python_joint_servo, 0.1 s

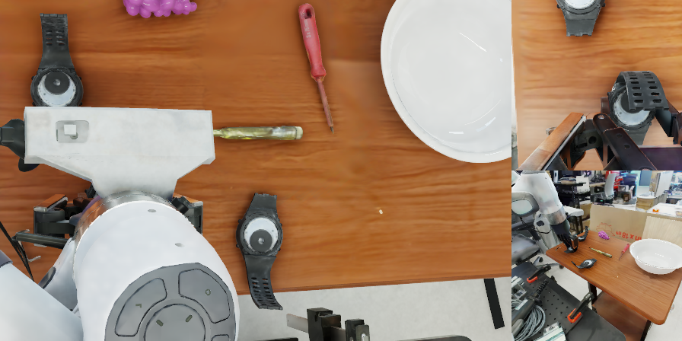R joints 85 45 -57 -135 87 154 137, 496 144 20, 26 1 -96, 2 -100 -1, 49. Camera 445 198 719, 11 -27 -96, -3 -96 27
arm.servo_j([1.476, 0.793, -0.987, -2.361, 1.525, 2.687, 2.389])
arm.gripper.move(0.049)

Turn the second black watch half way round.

arm.servo_j([1.471, 0.806, -0.979, -2.354, 1.524, 2.686, 2.395])
arm.gripper.move(0.008)
